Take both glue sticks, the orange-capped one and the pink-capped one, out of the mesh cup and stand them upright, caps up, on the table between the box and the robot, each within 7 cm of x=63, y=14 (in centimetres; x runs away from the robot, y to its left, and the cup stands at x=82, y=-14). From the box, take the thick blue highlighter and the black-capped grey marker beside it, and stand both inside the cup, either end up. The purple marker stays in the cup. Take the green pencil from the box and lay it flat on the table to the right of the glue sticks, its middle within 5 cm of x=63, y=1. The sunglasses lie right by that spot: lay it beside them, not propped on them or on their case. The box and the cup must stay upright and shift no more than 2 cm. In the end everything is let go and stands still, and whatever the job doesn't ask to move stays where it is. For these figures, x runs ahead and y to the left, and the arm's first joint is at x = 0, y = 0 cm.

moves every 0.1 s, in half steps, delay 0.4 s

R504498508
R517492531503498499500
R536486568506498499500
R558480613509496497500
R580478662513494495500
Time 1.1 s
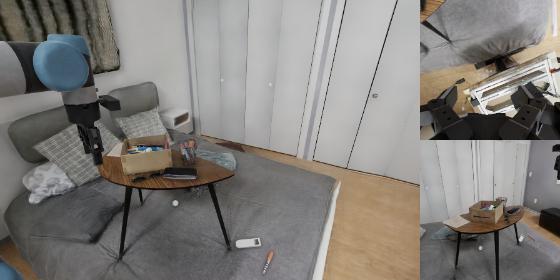C524 R415576385496600498566501425085

R600480707516490494500
R618492748519488494500
R595498701516490494500
R605514725516490494500
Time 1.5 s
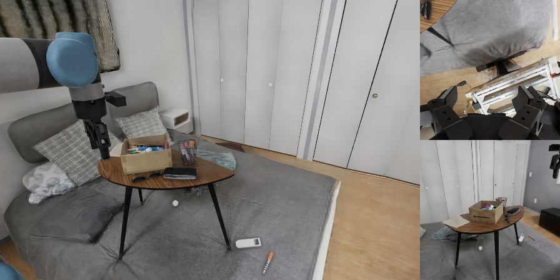C524 R419575391497600500566502425085

R610536746519490494500
R589534699513490495500
R597556727516490494500
R600578743519488494500
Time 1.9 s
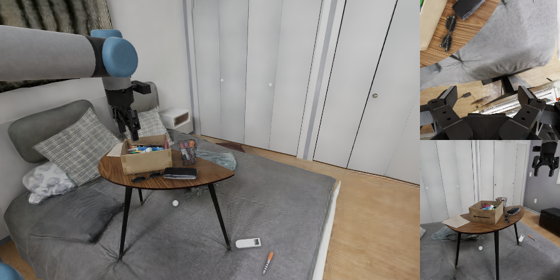C524 R432572417500600507569505428085

R578568697516490494500
R583590715516490494500
R581608718517490492500
R561592673513492495500
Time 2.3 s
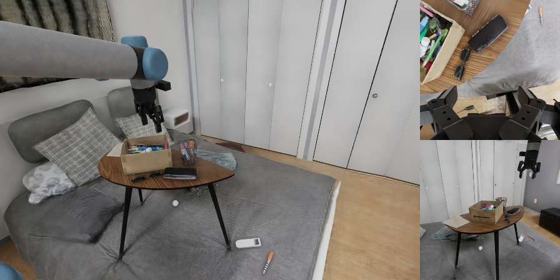C524 R444576443502599514572508431085

R560608677513490495500
R554616668513490495500
R552620662513490495500
R542614643512492496500
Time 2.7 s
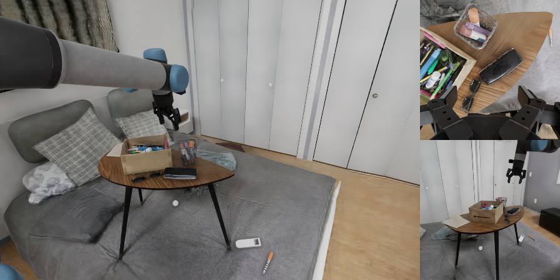C524 R454586469504598521575511434085

R530592608509494497500
R517564570507496497500
R508540542
R502524521
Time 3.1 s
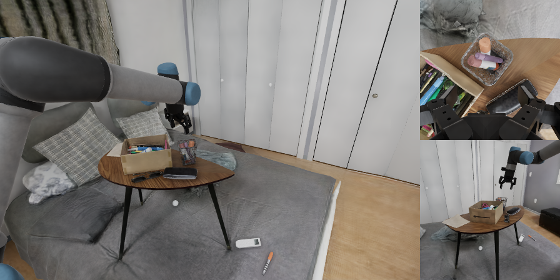C524 R462599490506596527577513438085

R499514512
R498510506
R498508503
R497506501
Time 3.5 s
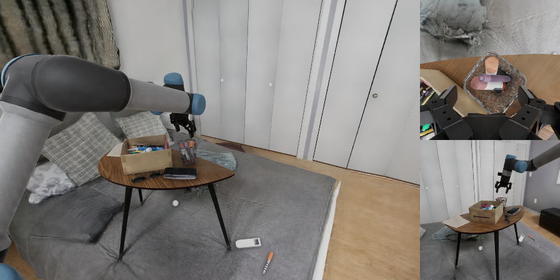C524 R465607500506595530578514439085

R498504499
hold
hold
hold
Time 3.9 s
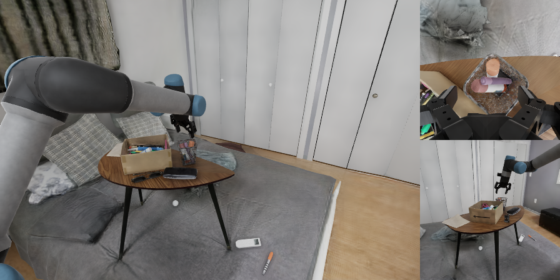C524 R465608501506595531578514440085

R504504501498502503460
R509508504497504508460
R517512507496506509460
R522514510497508512490
R525516510495508514460
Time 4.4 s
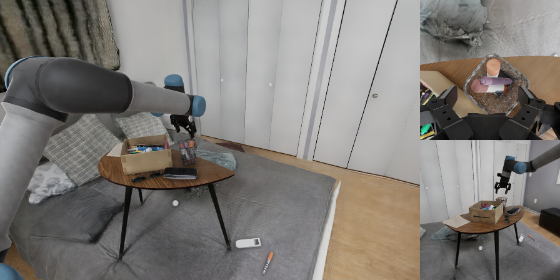C524 R465608501506595531579514440085

R526516511495510514469
R525520510497508512483
R525522510496508509485
R520518506497506508491
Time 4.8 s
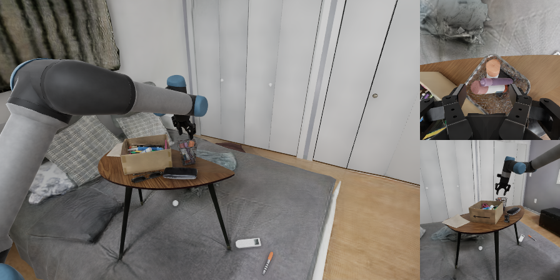C524 R466610502503596529577516439054

R515520506497504505500
R512520503
R509520504497502501500
R508518503
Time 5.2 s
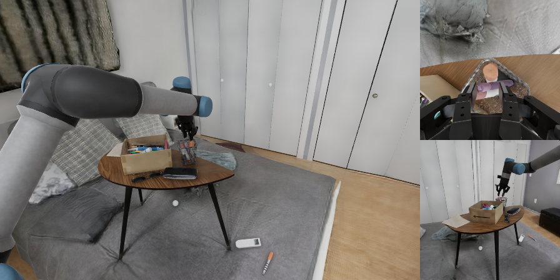C524 R468612503499596528575519437032

R508518503498500496500
R505516503
R505514503
R504514505498498496500
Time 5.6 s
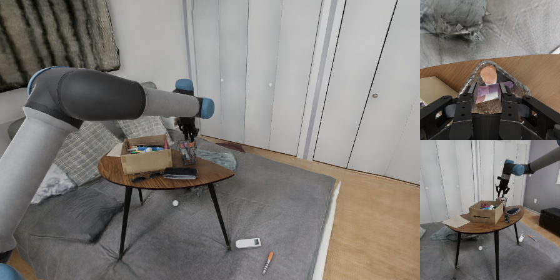C524 R469615504498596526574519436030

R502512504
R502510504
R503512502
R502512501497498498500
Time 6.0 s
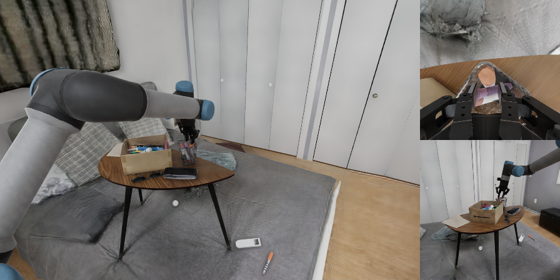C524 R469617504499597526575518436030

R503514499
R503514499
R503516499
R503516499
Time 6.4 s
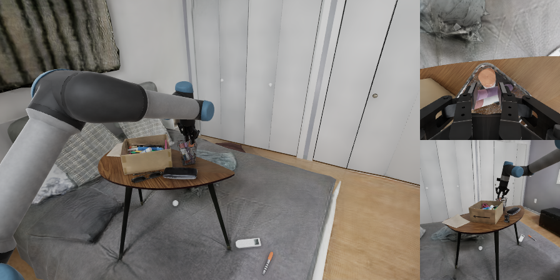C524 R469618505500597526575517437030

R502518497497498498500
R502518497
R501514498
R503512499
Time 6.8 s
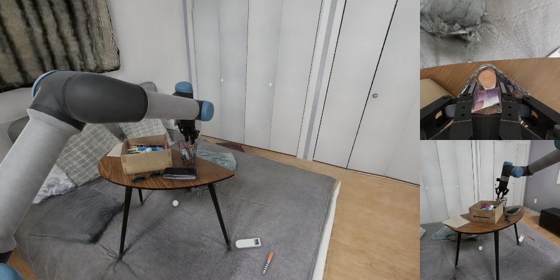C524 R469618505500597525576516437030

R502512501
R502512501497500498500
R500510500
R502506501
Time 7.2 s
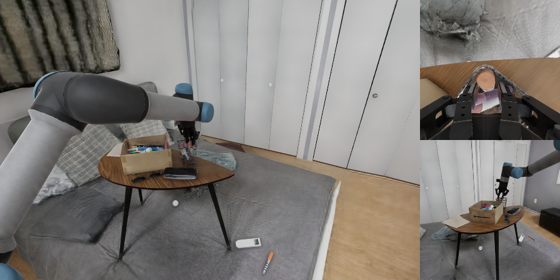C524 R469620505501597524577515437030

hold
hold
hold
R501500498500500500470
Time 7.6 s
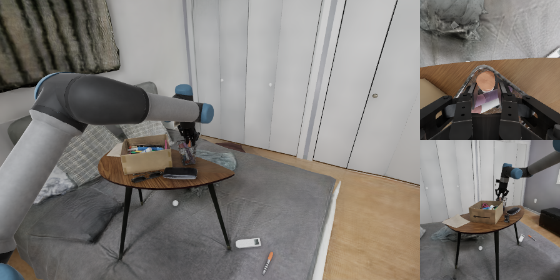C524 R469621505501597524577514438030

R501500498500500500470
R500500500500500500470
hold
R500500500500500500476
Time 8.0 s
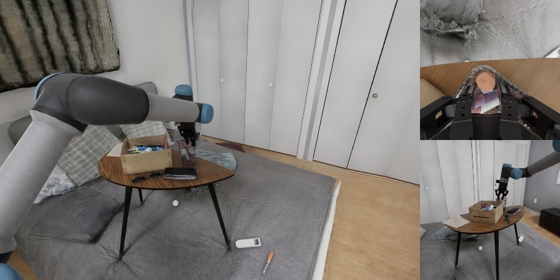C524 R469622505502597523577514438030

R500500500500500500476
R500500500500500500476
hold
hold
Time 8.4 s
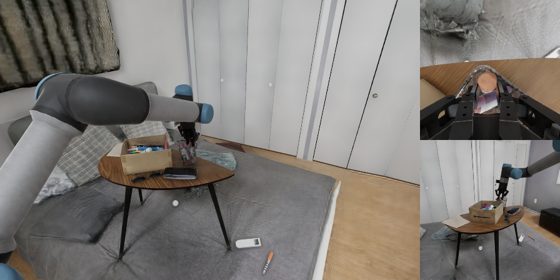C524 R469622506502597523577513438024

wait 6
R500492500506500492490
R499482497510500482490
R499470497514498476490
R499460497516498472490
R501452498515498471490
R501446498513498475490
R501444498510498478490
R501442498507498483490
R499442497503498488490
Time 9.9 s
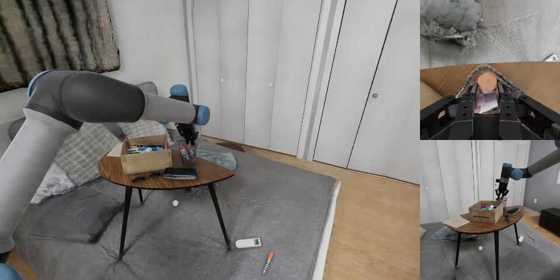C524 R469620505510596527578510438024

R499442497501498491490
R498442496499498494490
R497442498497498498490
R497440498496498499490
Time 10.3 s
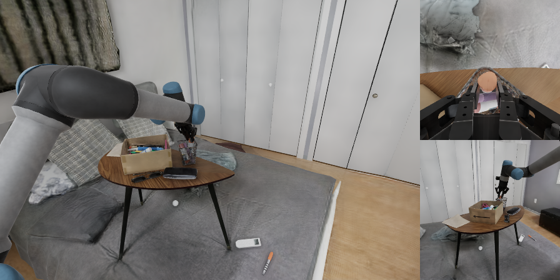C524 R470614505518593531579505439024

R497438498493498500490
R497438498494498501490
R497438498
R498450499
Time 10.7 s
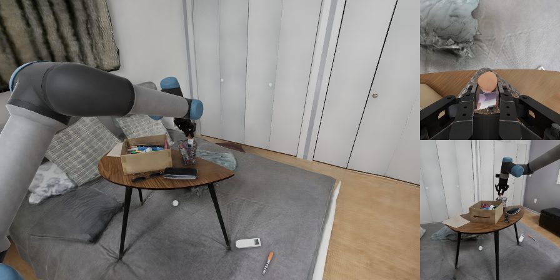C524 R470609505520593531580503440024

R498448499
R497448501
R497444501
R499444502502500497490
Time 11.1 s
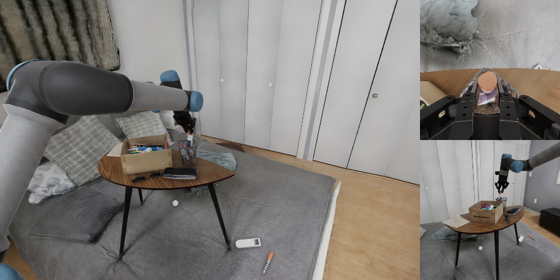C524 R469603504519594528580502440024

R493444495505502496490
R488446492505506496490
R488454492505506496490
R480464486505510496490
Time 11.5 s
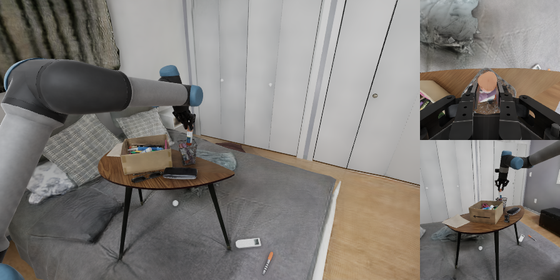C524 R469598504519594528580501440024

R475474480502512497490
R468480476502514497490
R471484478502512497490
R470488477502512497490
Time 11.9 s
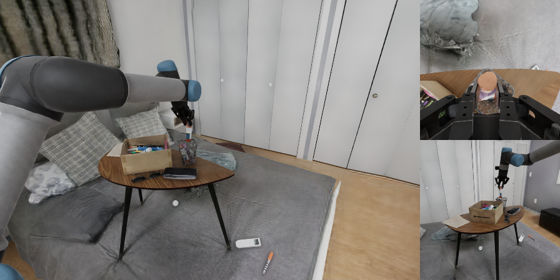C524 R468593504521594529579501439024

R468490476502514497490
R465492473502516497490
R463492470502516497490
R461492468502518497490
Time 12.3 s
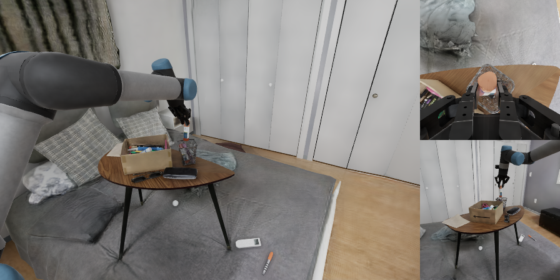C524 R465592501523593528576500435024

R461492468502518497490
R461492468502518497490
R460492470502518497490
R460494470502518497490
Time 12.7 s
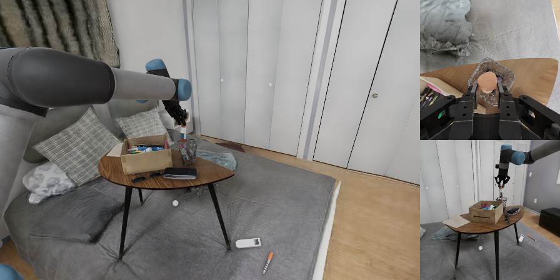C524 R461591498526593527572500431024

R460494470502518497490
R461494468502516497490
R461494468502516497490
R461492468502518497490
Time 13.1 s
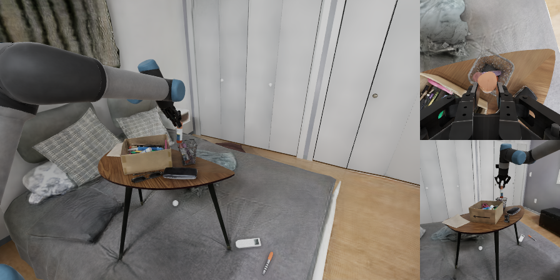C524 R457591495529592525567499426024

R459492467502518497490
R463492470502516497490
R463494470502516497490
R463494470502516497490
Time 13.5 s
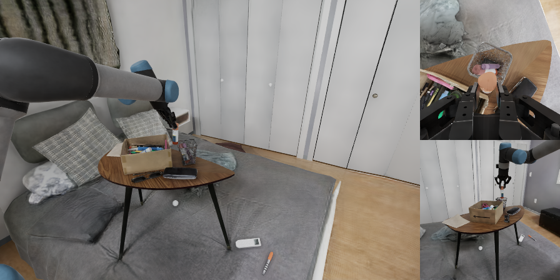C524 R452592491532592523562498422024

R461494468502518497490
R461494468502518497490
R459494467502518497490
R459494467502518497490
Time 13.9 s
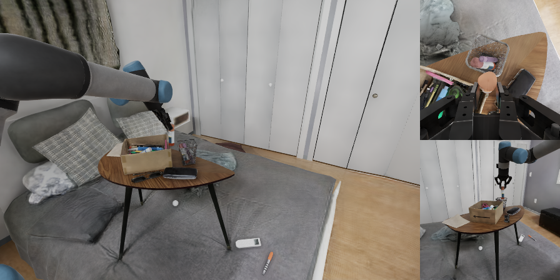C524 R448592487534592521557498418024

R459494467502518497490
R461494468502516497490
R461496468502516497490
R461496468502516497490
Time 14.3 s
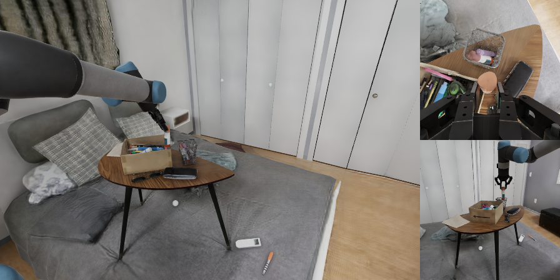C524 R443592484537591519551497414024

R461496468502518497490
R461496468502518497490
R459496467502518497490
R459494467502518497490
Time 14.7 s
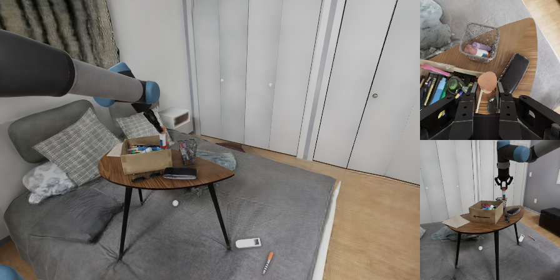C524 R438592480539590517545497411024

R459494467502518497490
R463494470502516497490
R463496470502516497490
R462496467502516497490
